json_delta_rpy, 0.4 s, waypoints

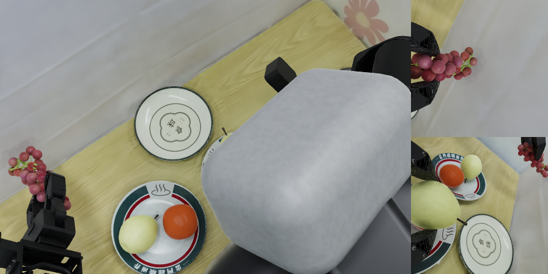R 262 -75 110, 19 70 -69, 62 -63 -47, 74. L 387 263 170, 82 -15 -56, 23 -80 55, 36. Camera 65 112 1035, 27 -16 -95, -51 -86 0

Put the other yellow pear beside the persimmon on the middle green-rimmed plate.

{"right": {"position": {"x": -70.7, "y": -33.2, "z": -40.2}, "rotation": {"roll": -0.5, "pitch": 0.6, "yaw": 5.4}, "grip": 0.36}, "left": {"position": {"x": 0.0, "y": 0.1, "z": 0.0}, "rotation": {"roll": 0.0, "pitch": 0.1, "yaw": 0.0}, "grip": 0.00}}
